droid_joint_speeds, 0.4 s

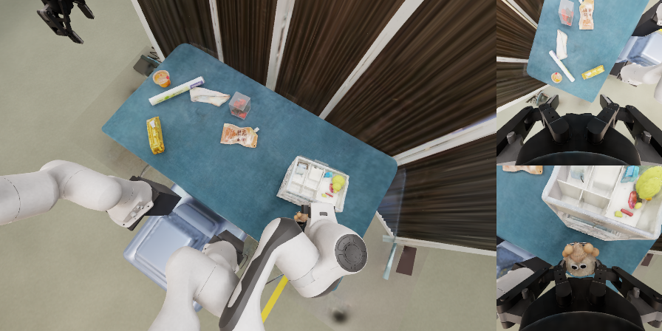R joints 3 -40 -38 -159 -22 127 -92, 304 -432 238, 10 7 -99, 52 -85 -1, 51. L joints 12 -20 10 -107 4 87 42, 394 441 517, 0 0 -100, -90 -43 0, 85. Camera 220 -248 976, 20 14 -97, 56 -83 0

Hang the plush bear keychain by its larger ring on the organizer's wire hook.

[0.20, 0.36, -0.03, 0.17, 0.07, 0.09, 0.01, 0.87, 0.00, 0.00, 0.00, 0.00, 0.00, 0.00, 0.00, 0.00]
